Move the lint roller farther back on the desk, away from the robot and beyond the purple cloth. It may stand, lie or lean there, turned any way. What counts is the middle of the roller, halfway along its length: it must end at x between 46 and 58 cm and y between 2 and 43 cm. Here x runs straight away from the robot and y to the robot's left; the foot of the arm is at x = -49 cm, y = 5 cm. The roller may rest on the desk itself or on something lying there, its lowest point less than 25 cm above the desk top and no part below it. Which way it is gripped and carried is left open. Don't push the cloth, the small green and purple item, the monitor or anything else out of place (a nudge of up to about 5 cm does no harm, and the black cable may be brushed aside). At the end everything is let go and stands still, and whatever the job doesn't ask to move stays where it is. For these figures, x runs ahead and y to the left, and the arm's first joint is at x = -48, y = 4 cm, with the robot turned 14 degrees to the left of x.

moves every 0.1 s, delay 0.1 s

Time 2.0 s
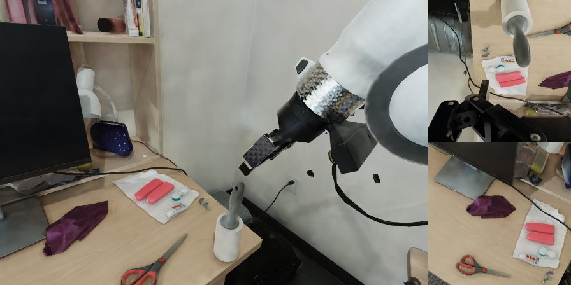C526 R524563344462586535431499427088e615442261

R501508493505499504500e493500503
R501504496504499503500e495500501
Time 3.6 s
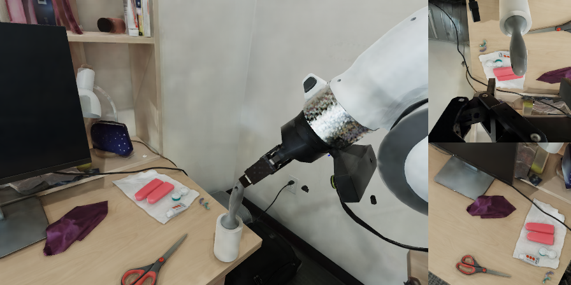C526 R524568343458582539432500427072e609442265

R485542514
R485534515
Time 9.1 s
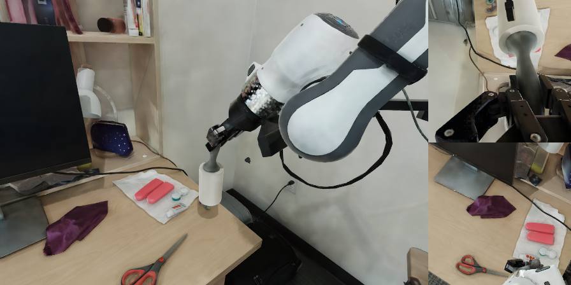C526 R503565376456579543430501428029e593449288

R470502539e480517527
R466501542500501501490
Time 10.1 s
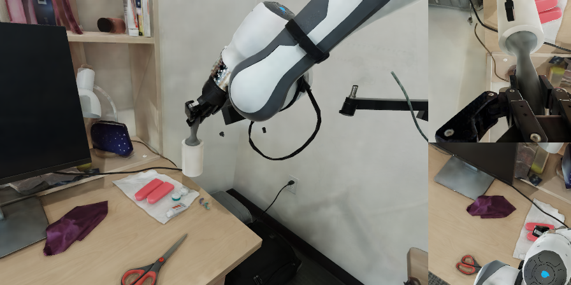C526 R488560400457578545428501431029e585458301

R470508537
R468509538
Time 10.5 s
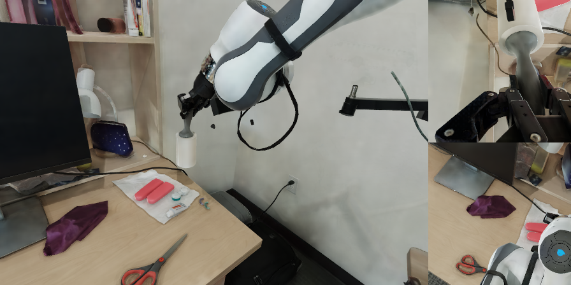C526 R482559410457578546427500432029e581463307

R468511535
R466513537501500501490
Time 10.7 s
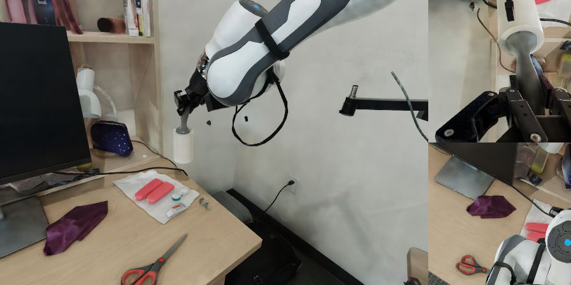C526 R479558416457577547426500433029e580466310

R465515538
R461515542
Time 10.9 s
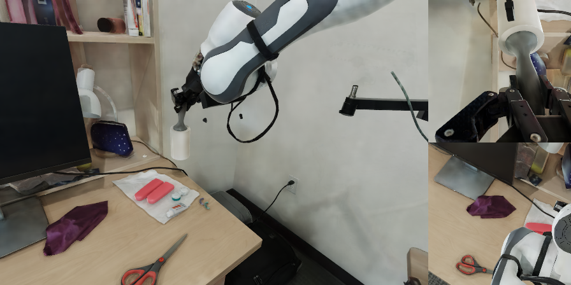C526 R477559419457577547426500433029e578469312

R466516534
R464520535501499500490
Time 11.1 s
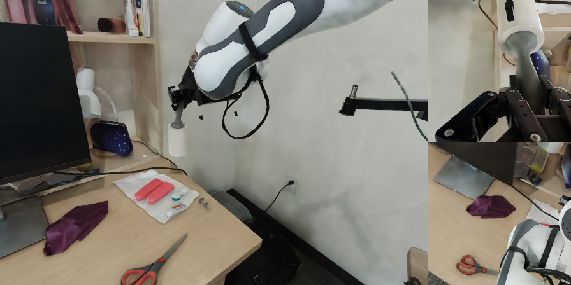C526 R473558425458577548425499434029e576475316

R462524536
R459526540502499500490
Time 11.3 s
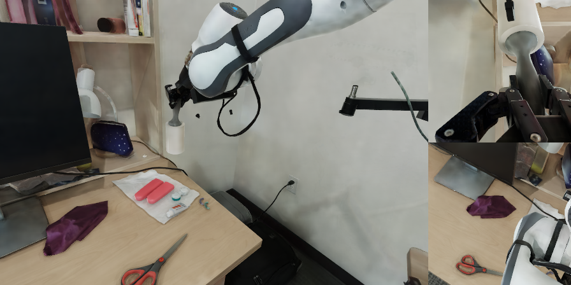C526 R471559429458577548424499435029e574478318

R464524533
R467534529503499501490
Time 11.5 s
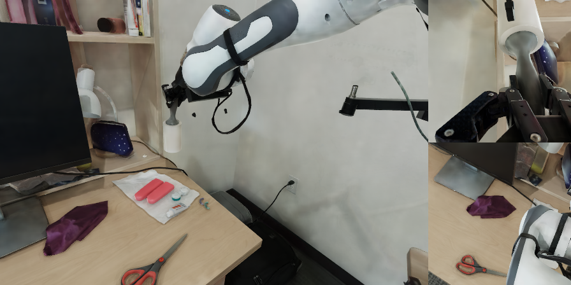C526 R468560434458577548424499435029e572484320

R469544525503499500490
R470551524
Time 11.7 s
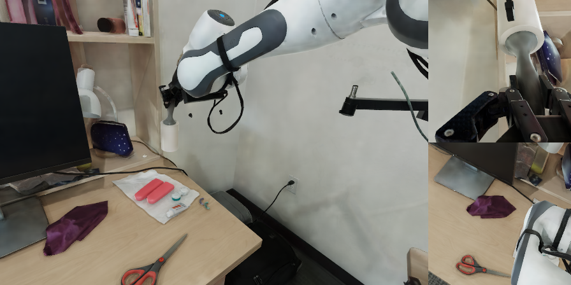C526 R465564438458577548423498436029e569493323

R474544517503498500490
R477543511503498500490
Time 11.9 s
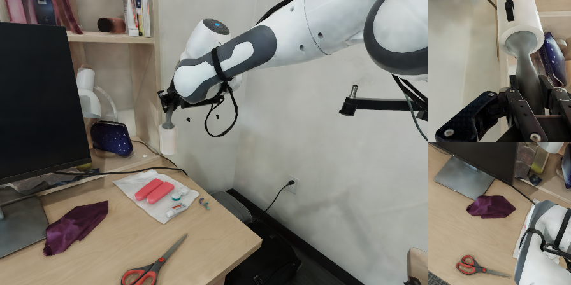C526 R463568441458577548423498437029e567498325

R482541505503498500490
R484539502503498499490
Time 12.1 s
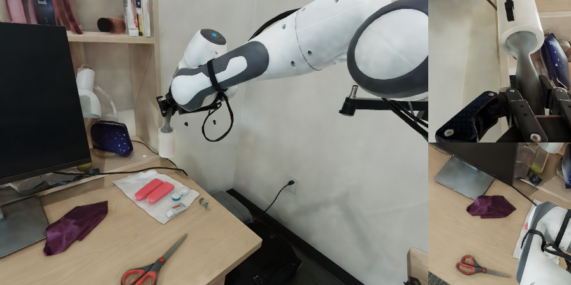C526 R462574443458577549422498437029e566506326

R486536499503498499490
R486528498503498499490
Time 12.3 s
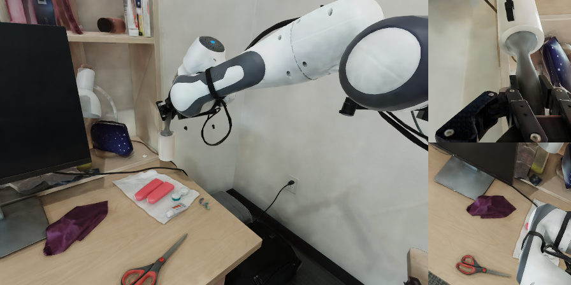C526 R462577444458577549422498437029e565509326

R487525497503498500490
R487523497503498500490
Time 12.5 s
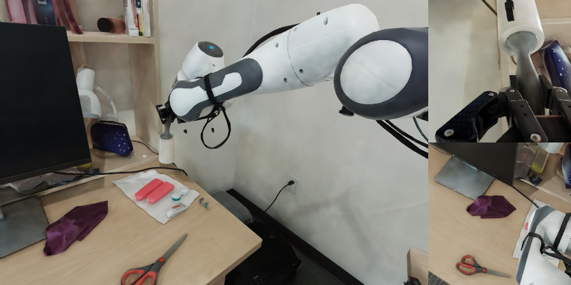C526 R461580444459577549422498437029e564511326

R488523496503498500490
R488524496503498500490
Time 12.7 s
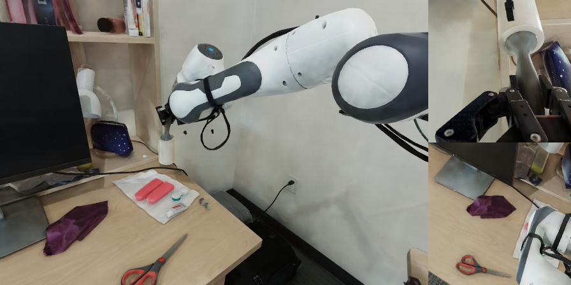C526 R461581444459577549422498437029e564513327

R488523496503497500490
R488523496503497500490
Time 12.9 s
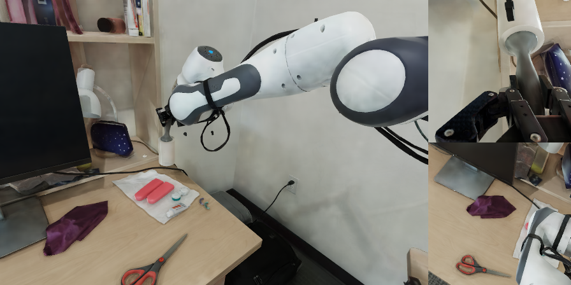C526 R461583444459577549422498437029e564514327

R488523496503497500490
R487521495503497500490
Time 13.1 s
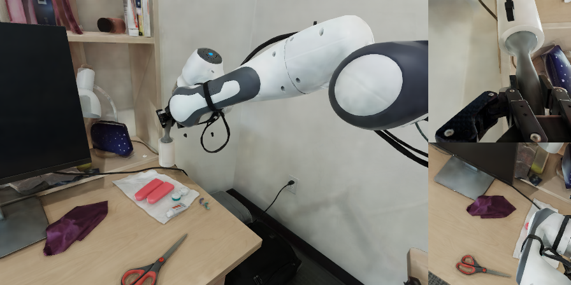C526 R461584444459577549422498437029e564515327

R487518495503497500490
R487516495503497500490
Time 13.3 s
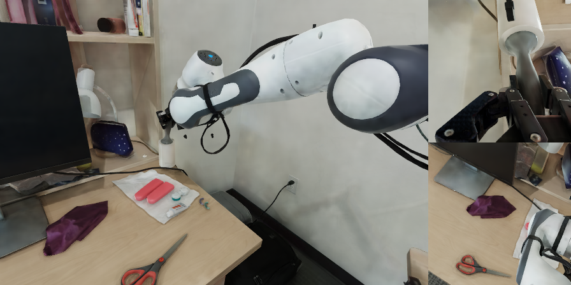C526 R461585444459577549422498437029e564516327

R487514495503497500490
R488514494503497500490
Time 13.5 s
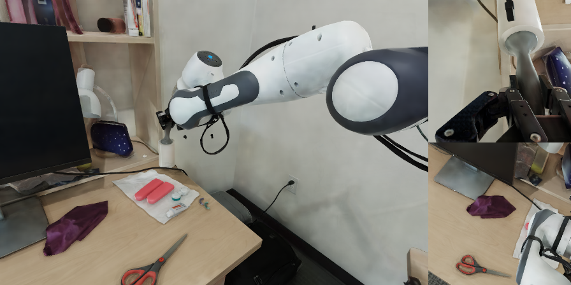C526 R461585444459577549422498438029e564516327

R488514494503497500490
R489513495503497500490
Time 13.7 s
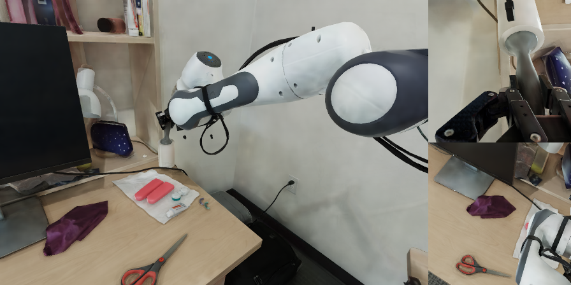C526 R460587444459577549423499437029e563518326

R492509497502498500490
R496504500
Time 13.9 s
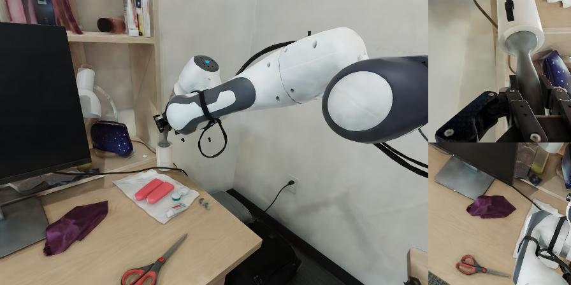C526 R459588443458576549423500436029e562519326

R500499502
R502499501
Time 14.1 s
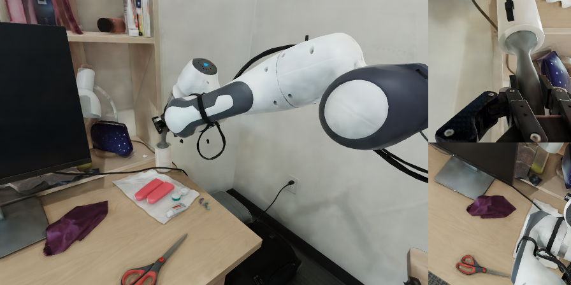C526 R458589443458576550424500435029e562521326

R502499501
hold
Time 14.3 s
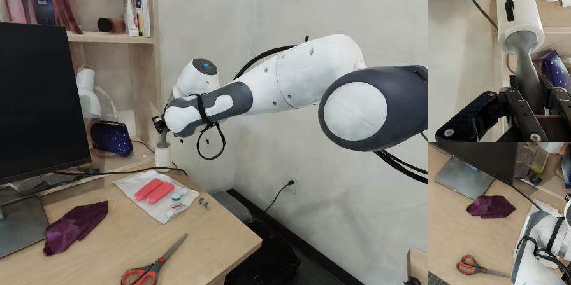C526 R458589443458576550424500435029e562521326

hold
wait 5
R501500499500500500534
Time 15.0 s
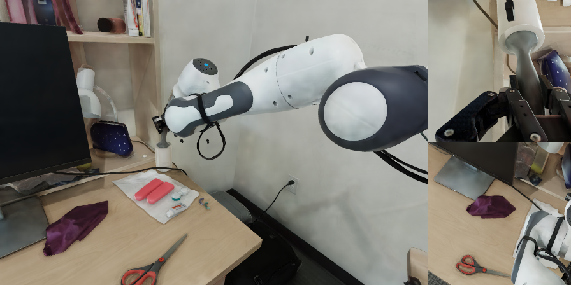C526 R458589443458575550424500435029e562521326

R501500499500500500534
R501500499500500500534
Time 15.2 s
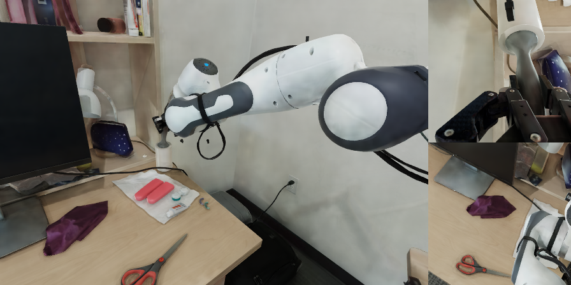C526 R458589443458575550424500435038e562521326

R501500498500500500524
R501501498500500500514
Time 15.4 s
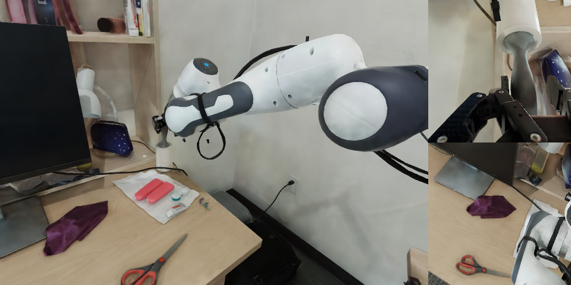C526 R458589443458575550424500435053e562521326

R501501498
R501502498
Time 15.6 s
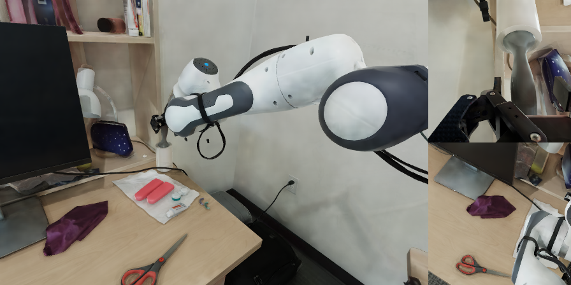C526 R458588443458575550424500435063e562521326

R501502498
R501501499
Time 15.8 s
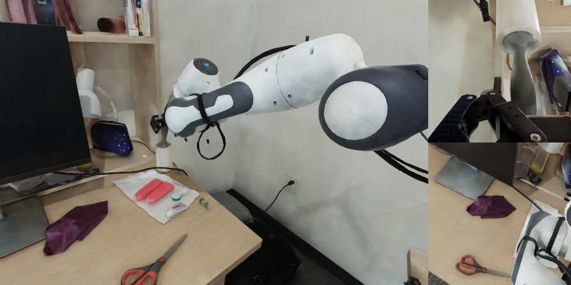C526 R458589443457575550424500435063e562521326

hold
hold
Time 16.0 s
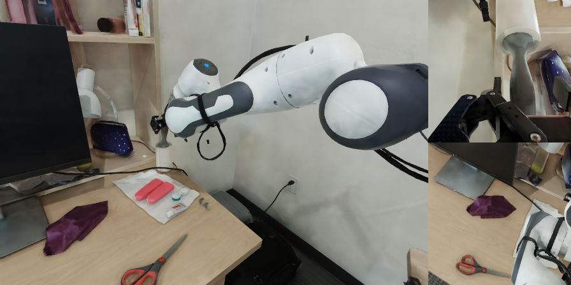C526 R458589443458575550424500435063e562521326

hold
hold
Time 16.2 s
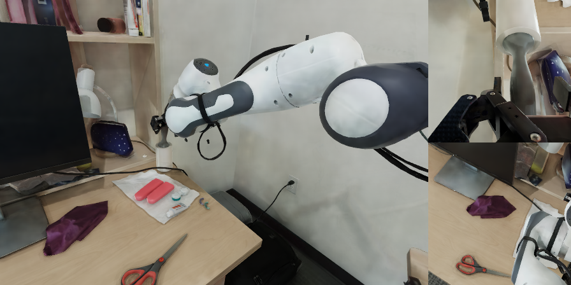C526 R458589443458575550424500435063e562520326

R505491494500500500526
R511481488500500500526
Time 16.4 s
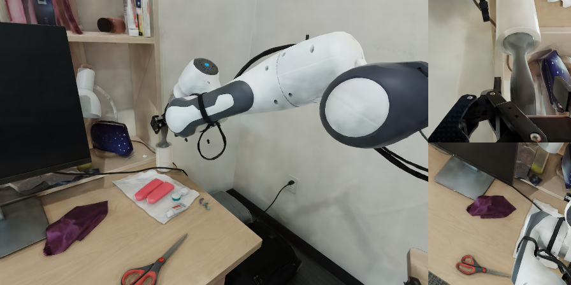C526 R458589443457575550424500435064e562519326

R520467477499501500523
R529455468499501499513
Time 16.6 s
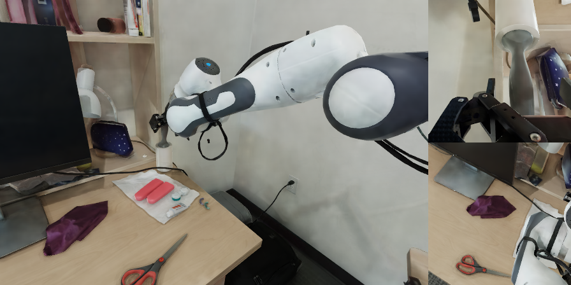C526 R459585442456574551424500435085e563513326

R534452463498501498500
R538457459497501496500
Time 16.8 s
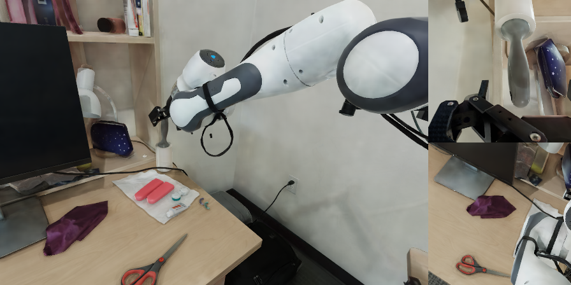C526 R461575440454572553424499435089e565501324

R533480463496501496500
R523493473497501497500
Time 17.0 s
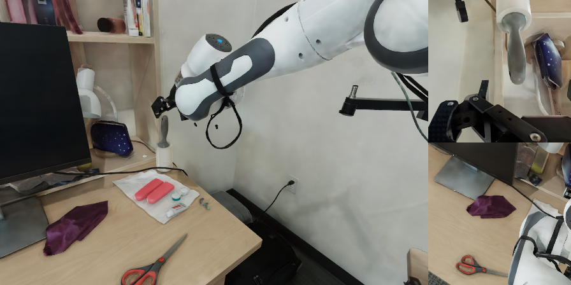C526 R465569435456574551424500435089e568491322

R514501484498501498500
R506504492
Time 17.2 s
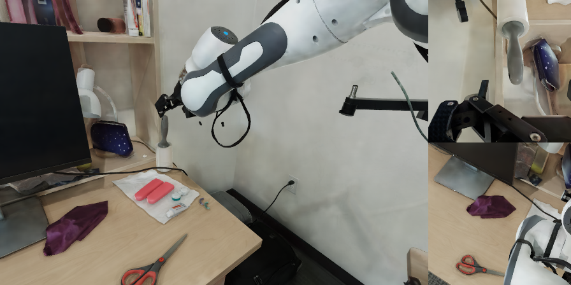C526 R468569431457575550424500435089e570486320

R502503498
hold
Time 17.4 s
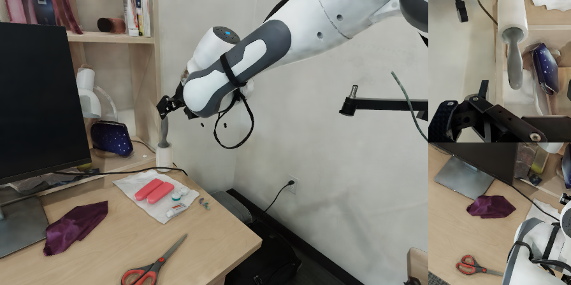C526 R469570430458576550424500435089e570485319

R498499502
R497498502
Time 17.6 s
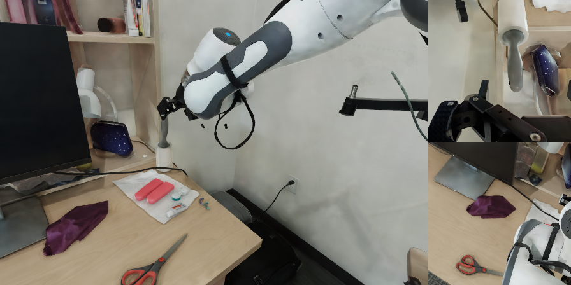C526 R470570430458576550424500435089e570485319

R497498502
R498498502
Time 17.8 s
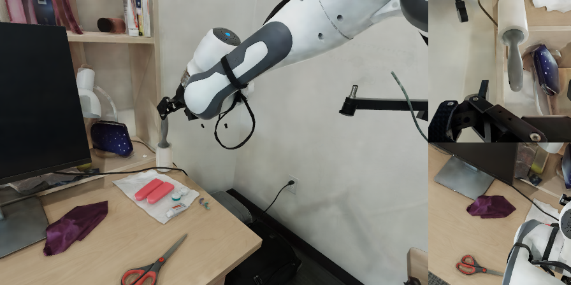C526 R469570430458576550424500436089e570485319

R498498502
R498499502
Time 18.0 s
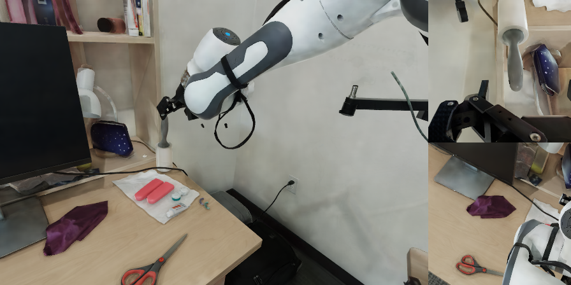C526 R469570430458576550423500436089e570485319

R498499502
R498500501
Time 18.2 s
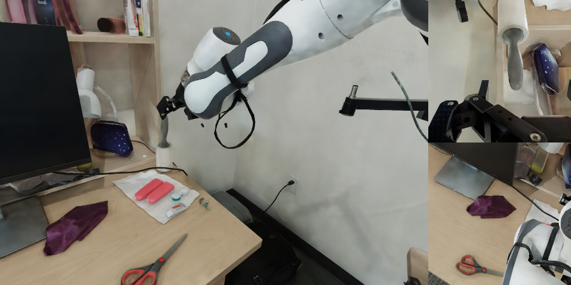C526 R469570430458575550423500436089e570485319

R498501501
R498502501
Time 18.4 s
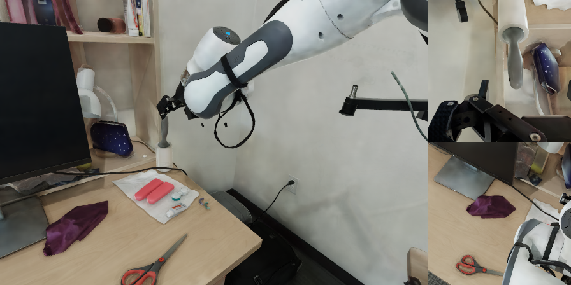C526 R469569430458575550423500436089e570485319

R499502500
R499502500
R499502500
R499502500
R499502501
R499502501
hold
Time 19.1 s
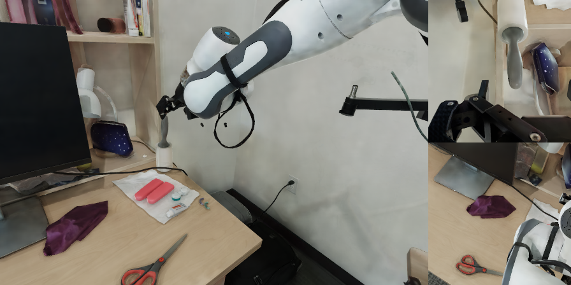C526 R469569430458575550424500436089e570485319

hold
hold
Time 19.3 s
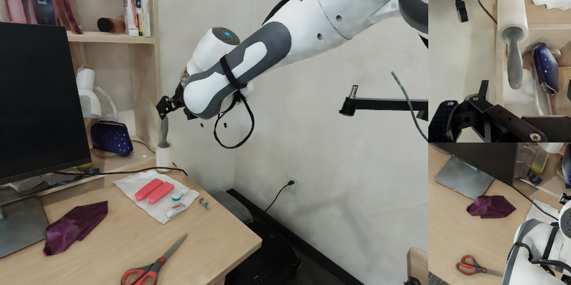C526 R469570430458575550424500436089e570485320

hold
hold
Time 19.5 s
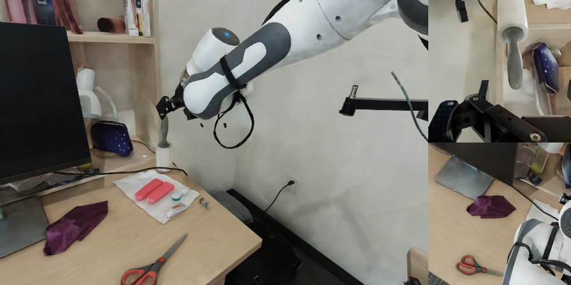C526 R469570431458575550424500436089e570485320

hold
hold
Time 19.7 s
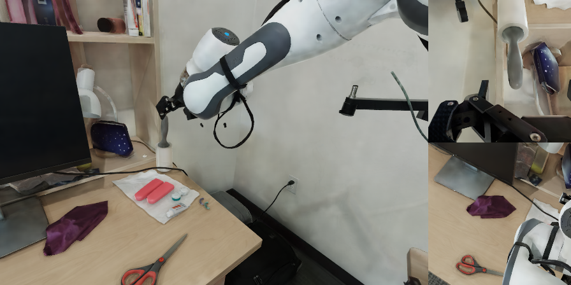C526 R469570431458575550424500436089e570485320

done
